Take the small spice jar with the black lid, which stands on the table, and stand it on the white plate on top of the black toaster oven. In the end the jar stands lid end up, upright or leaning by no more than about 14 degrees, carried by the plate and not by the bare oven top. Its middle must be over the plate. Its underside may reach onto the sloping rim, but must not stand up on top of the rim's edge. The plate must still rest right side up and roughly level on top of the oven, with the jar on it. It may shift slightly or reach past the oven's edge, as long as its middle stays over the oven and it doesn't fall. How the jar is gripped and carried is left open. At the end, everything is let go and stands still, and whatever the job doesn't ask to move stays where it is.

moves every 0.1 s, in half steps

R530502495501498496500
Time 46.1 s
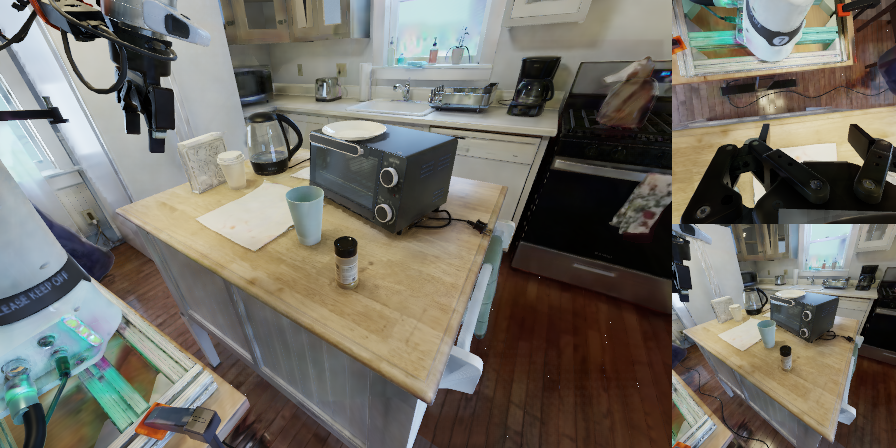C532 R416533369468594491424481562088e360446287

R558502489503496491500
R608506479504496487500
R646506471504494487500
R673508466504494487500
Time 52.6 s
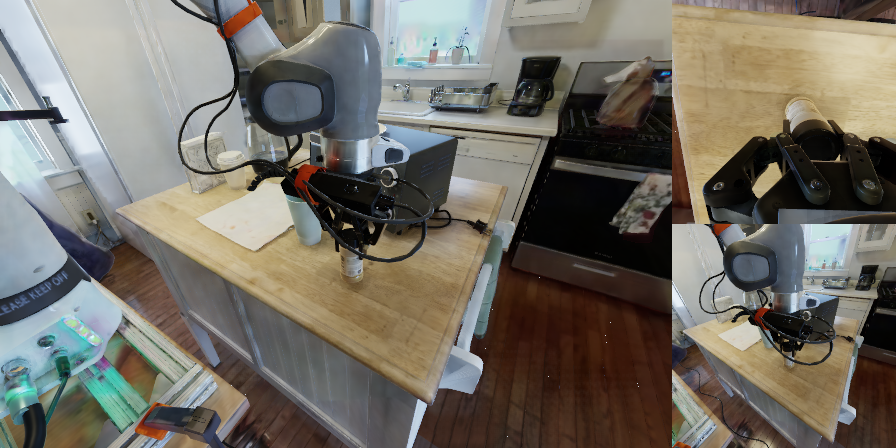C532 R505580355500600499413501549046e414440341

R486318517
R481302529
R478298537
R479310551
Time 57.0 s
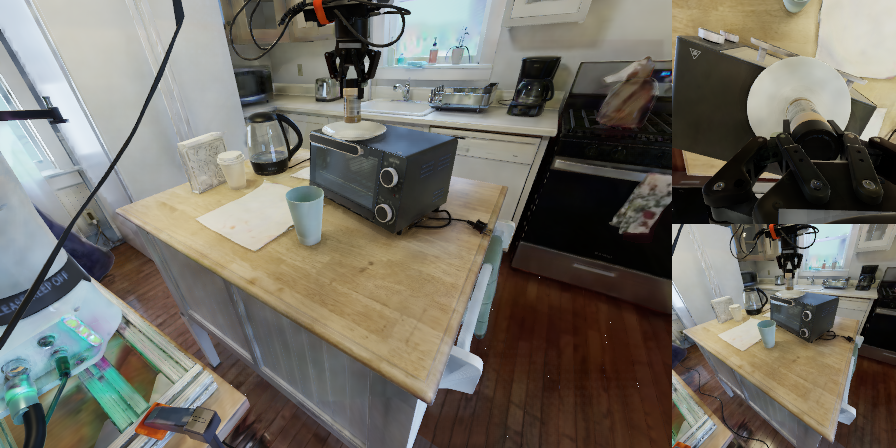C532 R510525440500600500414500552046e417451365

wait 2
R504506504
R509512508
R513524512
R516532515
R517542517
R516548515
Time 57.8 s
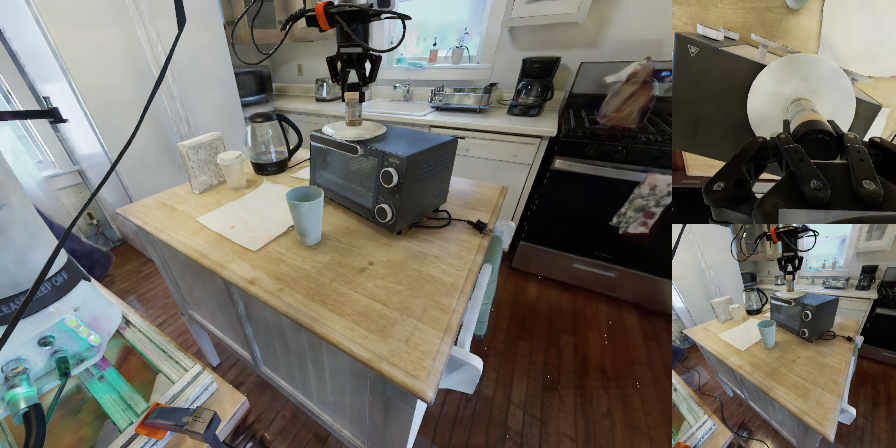C532 R511528441500600500414501552046e417452365

R512544514
R509538511
R506528511
R505520510
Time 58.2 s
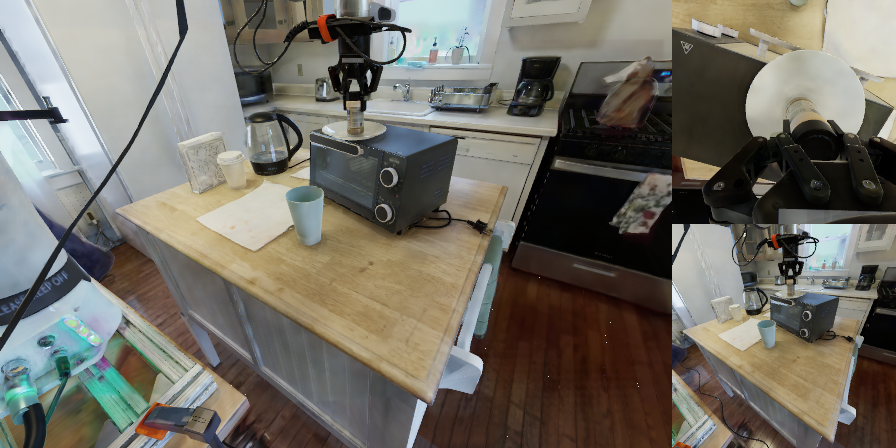C532 R512533441501600499414501552046e418453367

R505514510
R505512510
R505512510
R505512510
R505512510
R505512510
R503512508
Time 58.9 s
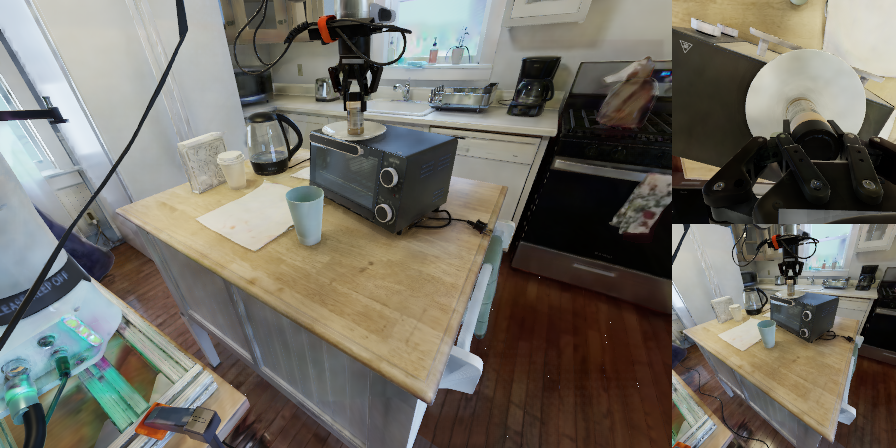C532 R512533441501600499414501552046e418453367

R503512508
R502506504501498501540
R500500500501498501540
R500500500501498501540
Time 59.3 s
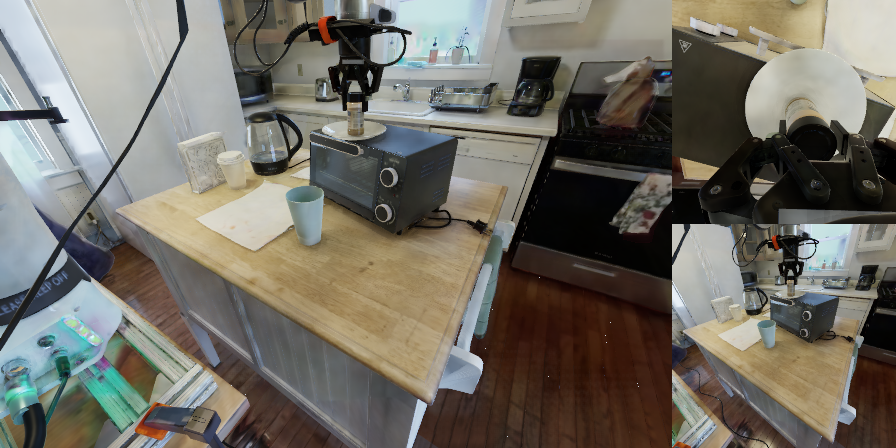C532 R512534441501600499414501552058e418453367

R500496500501498501535
R499484499501498501525
R499472499501498501516
R499448499501498501507
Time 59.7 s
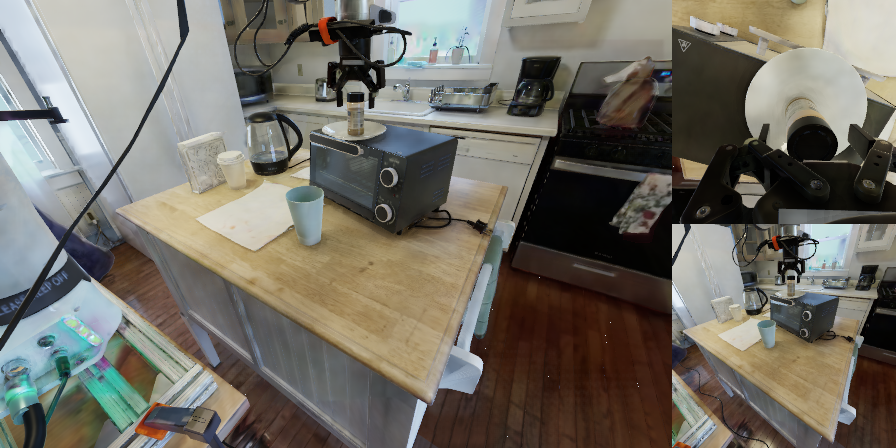C532 R512533441501600499414501552088e418453367

R499424499
R493394493
R488372489
R474364475
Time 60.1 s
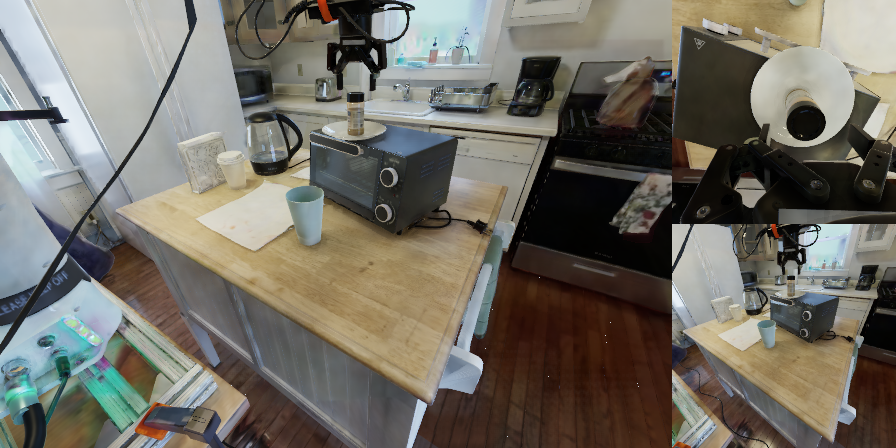C532 R512522442501600501414501551088e418452366

R462364461
R456392456
R456420450
R465452458
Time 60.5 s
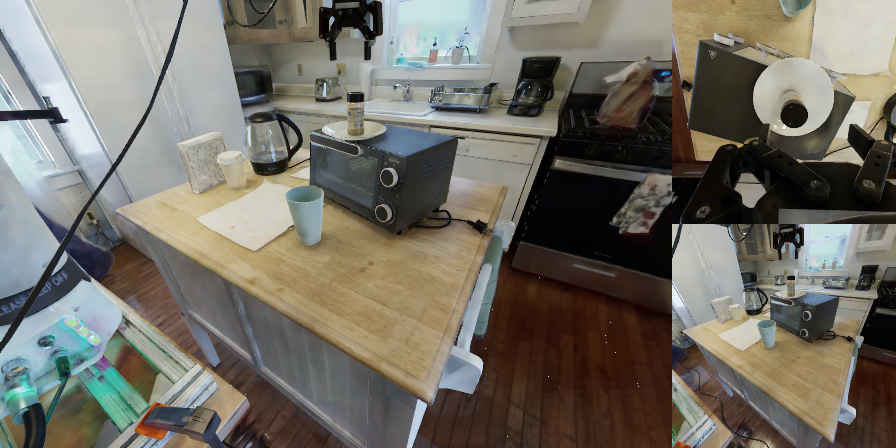C532 R508507439500600503414499551088e416449362

R474476467493500502500
R478490474493500502500
R482496478493500502500
R484494479493500502500
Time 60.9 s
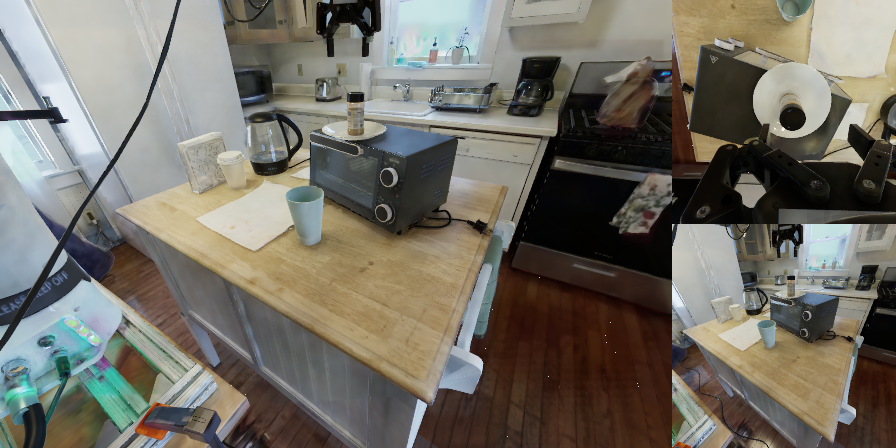C532 R507506438500600502414499551088e415448360

R484492479494500500500
R485490483
R488490486
R491492492
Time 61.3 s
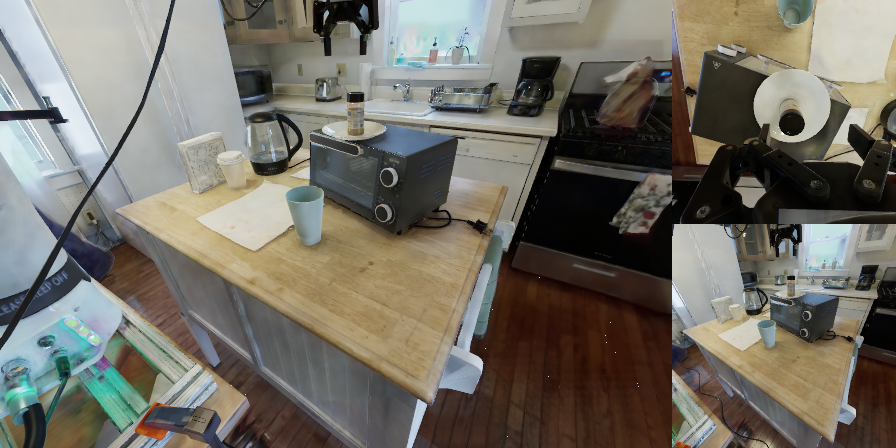C532 R506505436500600500414500550088e414447360

R497496494
hold
R503504500
R504504501
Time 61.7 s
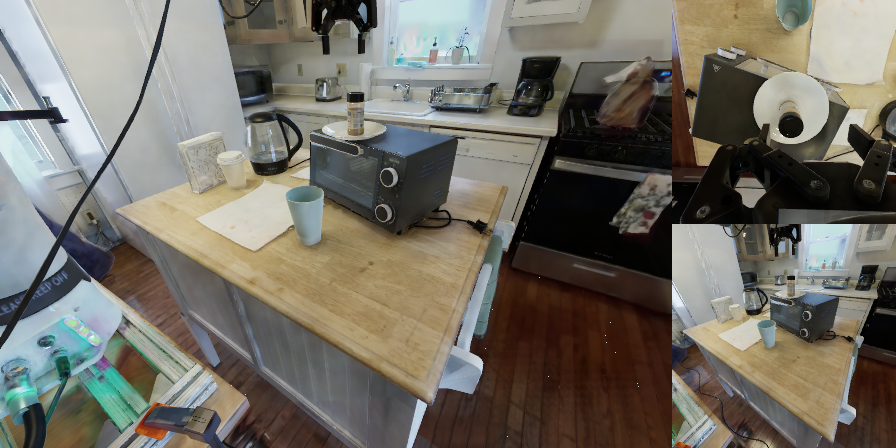C532 R505504435499600500414499551088e413446359

R504502504
R504500504
R504500504
R506500503
R506500503
R506500503
R504500504
R504500504
R504500504
R504500504
R504500504
R504500504
R504502504
R503502503
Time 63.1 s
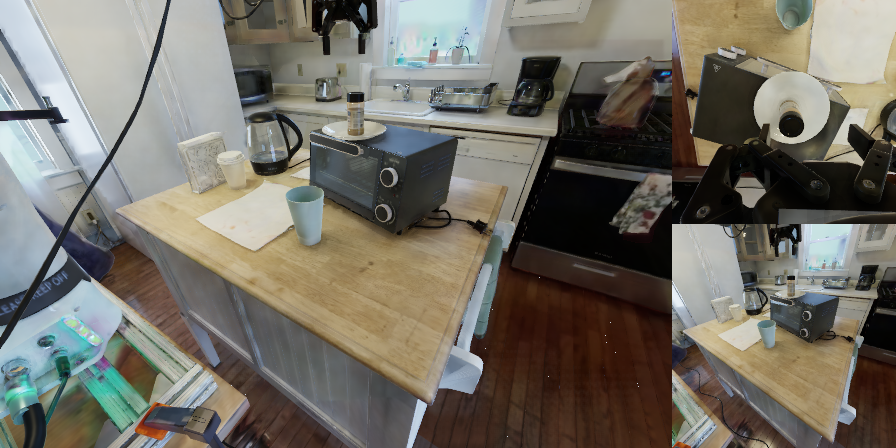C532 R505504435500600500414500551088e413446359

hold
hold
hold
hold
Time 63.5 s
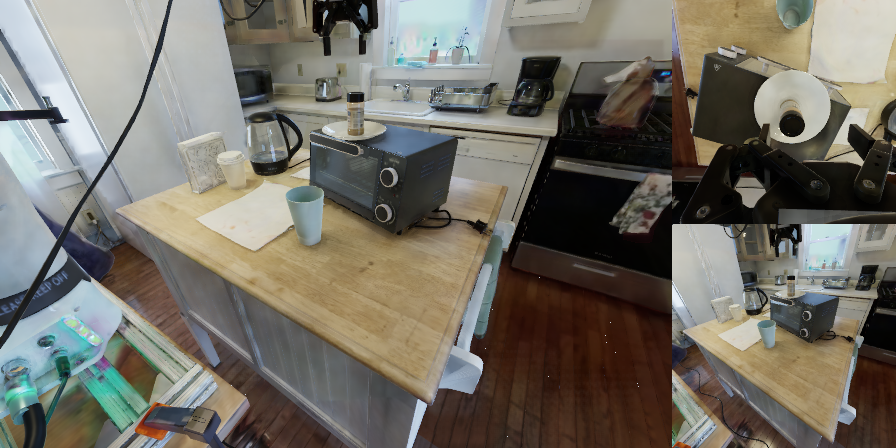C532 R505505435500600500414500551088e414446359

hold
hold
hold
hold
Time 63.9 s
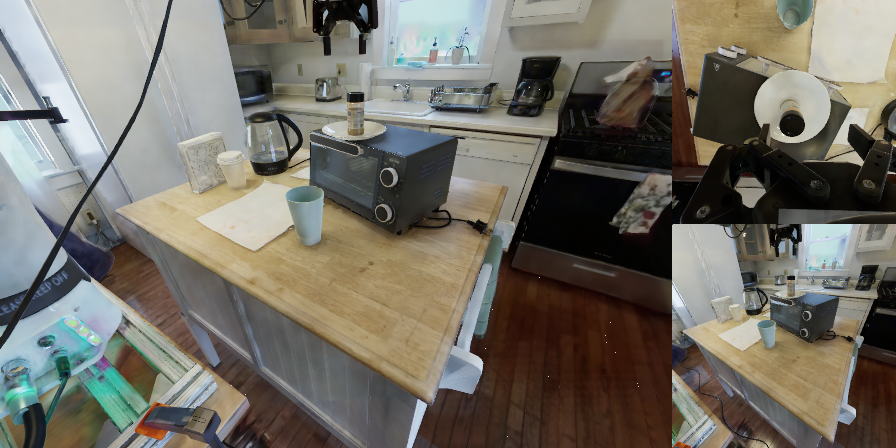C532 R505505435500600500414500551088e414446359

hold
hold
hold
hold
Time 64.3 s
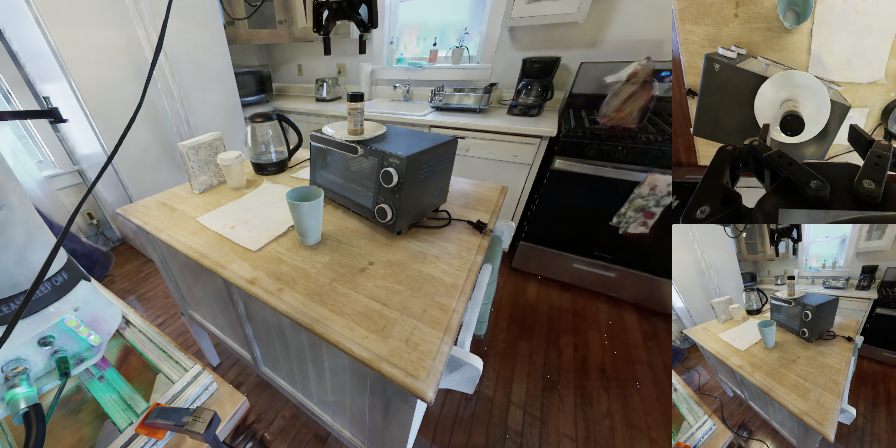C532 R505505435500600500414500551088e414446359

hold
hold
hold
hold
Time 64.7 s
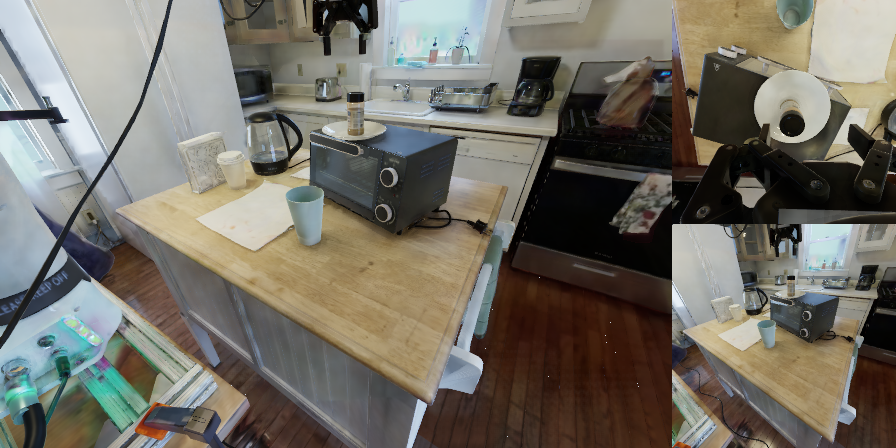C532 R505505435500600500414500551088e414446359

done
